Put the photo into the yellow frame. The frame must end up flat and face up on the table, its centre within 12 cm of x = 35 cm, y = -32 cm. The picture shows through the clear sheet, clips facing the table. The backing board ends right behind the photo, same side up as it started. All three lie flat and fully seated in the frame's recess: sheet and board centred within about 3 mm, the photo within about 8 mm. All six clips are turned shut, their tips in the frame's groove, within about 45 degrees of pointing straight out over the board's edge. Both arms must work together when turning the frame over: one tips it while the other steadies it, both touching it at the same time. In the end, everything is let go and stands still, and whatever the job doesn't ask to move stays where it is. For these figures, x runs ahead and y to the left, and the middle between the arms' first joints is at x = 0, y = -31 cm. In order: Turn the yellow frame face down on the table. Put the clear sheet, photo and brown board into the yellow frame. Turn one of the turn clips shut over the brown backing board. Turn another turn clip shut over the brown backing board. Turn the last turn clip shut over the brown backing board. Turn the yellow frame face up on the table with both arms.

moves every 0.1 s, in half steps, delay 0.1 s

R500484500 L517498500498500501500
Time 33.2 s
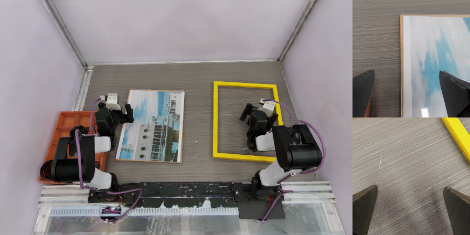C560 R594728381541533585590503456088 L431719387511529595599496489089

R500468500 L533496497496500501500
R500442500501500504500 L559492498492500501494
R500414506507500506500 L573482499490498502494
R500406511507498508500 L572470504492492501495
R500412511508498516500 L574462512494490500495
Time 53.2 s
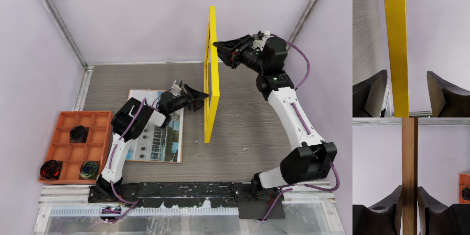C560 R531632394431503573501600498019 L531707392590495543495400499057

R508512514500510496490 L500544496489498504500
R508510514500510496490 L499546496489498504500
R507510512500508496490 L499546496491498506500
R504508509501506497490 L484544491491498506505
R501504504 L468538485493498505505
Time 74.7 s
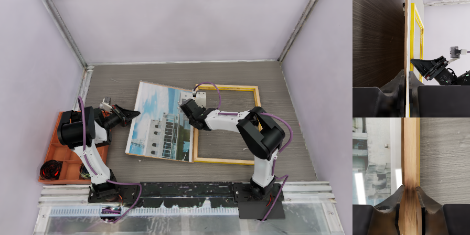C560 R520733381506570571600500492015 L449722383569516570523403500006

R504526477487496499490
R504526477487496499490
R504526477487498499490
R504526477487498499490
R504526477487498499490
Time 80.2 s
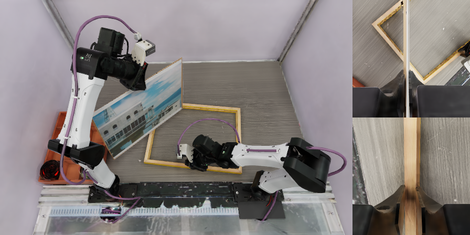C560 R510734319437577507511500599015 L469652367553575539568490427005

R496494469498470507490 L485482538524500506496
R496498474498476507490 L483482539524498507496
R497504477498478507490 L483482539522498506496
R497506477500480504490 L484482536522496506496
R500510478500480504490 L488484535519496505496
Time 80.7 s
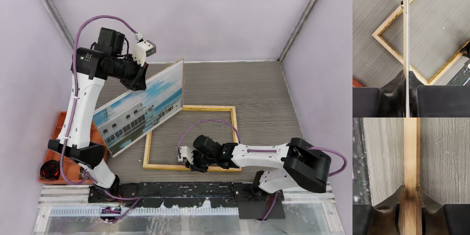C560 R510734318435576503505500600015 L469652368554575539566492425005

R502508478499480503527 L489484532519494503496
R502506478499482503527 L493486524513494501496
R505488479498482501534 L493490516509496501496
R501468487501486502513 L494494507
R494458491501488504508 L497496499
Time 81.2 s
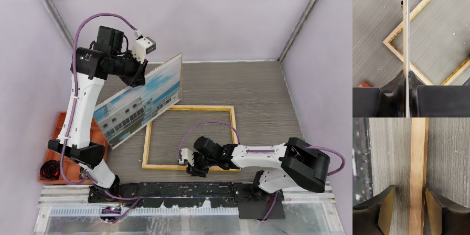C560 R511736316435576500501501600046 L468650372552572546567500426005

R491448495504490505500 L499498496
R485440500505490507500 L500498496
R479434502506490510500 L500498496
R477434503507490512500 L500498496
R481438501507490512500 L500498496
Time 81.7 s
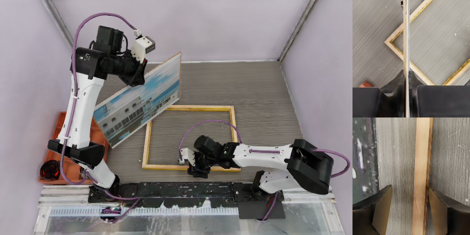C560 R512733315437578498501503600050 L468650372551572547567500426005

R483442500506490510500 L500500496
R481440501506490510500 L500502496
R479440502507490512500 L500502496
R479446502507490512500 L500504496
R481452501507490512500 L500504496
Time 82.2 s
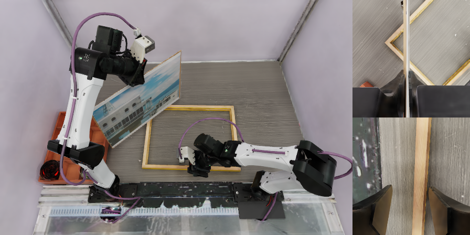C560 R512730315438578498501503600050 L468649372551572547567501426005

R479456502507490512500 L500504496
R477456503507490512500 L500504496
R477454503508490514500 L501504497
R477458503507490512500 L501504497
R486472497504492509500 L502504499
